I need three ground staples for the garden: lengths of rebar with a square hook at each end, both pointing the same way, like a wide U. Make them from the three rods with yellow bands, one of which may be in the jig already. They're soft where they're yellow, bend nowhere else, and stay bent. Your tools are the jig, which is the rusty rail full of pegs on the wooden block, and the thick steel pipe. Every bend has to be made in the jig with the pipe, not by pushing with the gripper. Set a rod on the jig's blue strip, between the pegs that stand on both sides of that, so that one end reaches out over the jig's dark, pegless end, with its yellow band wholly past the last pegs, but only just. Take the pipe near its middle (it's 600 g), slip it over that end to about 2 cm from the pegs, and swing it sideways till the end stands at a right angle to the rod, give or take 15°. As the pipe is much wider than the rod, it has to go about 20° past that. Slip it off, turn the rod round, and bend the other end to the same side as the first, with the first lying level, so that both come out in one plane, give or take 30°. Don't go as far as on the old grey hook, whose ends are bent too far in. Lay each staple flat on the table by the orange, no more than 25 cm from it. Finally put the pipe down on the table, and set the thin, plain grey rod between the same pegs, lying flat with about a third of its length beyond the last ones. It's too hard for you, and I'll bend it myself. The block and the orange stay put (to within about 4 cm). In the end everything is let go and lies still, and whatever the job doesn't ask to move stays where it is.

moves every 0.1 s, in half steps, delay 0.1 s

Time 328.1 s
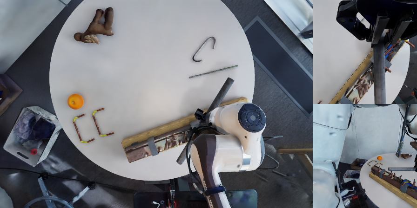C598 R540717208487596477417502555028e557605113

R433544576495538510490
R430550581496542509490
R437572575496544509490
R444594566496546509490
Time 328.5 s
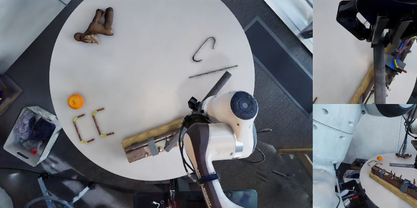C598 R533719216483596479425502566028e557610119

R454604557496546509490
R467616545498544509490
R477620534498542507490
R480624525498542507490
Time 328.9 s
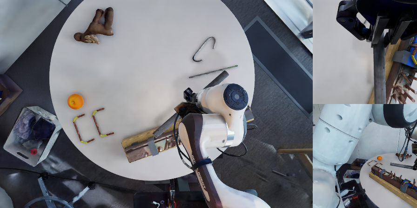C598 R529732221479596482438501578028e556616124

R482602518498534507490
R483602511500534506490
R484606509500536506490
R485612505500540506490
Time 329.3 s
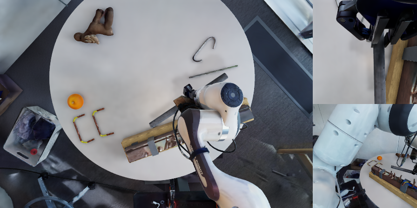C598 R529745223476596485450501587028e556623129

R485618500498536507490
R487616498498532507490
R489602497499528504490
R489590499499522504490
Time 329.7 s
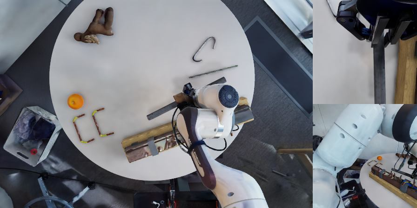C598 R529757223474596488458501591028e556627132

R489578497499518504490
R487568498497514505490
R487558500498514507490
R488554501500514506490
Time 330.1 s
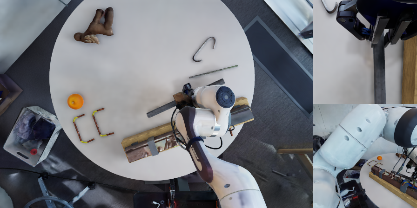C598 R529764222474596488460501592028e556631134

R489550505500512506490
R489550505499512504490
R488550503499512504490
R488552503499512504490
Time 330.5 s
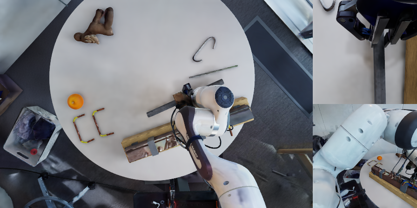C598 R529766222474596488461501592028e556633135

R488552503500512506490
R490546503500512506490
R490540503500512506490
R490536503498510507490
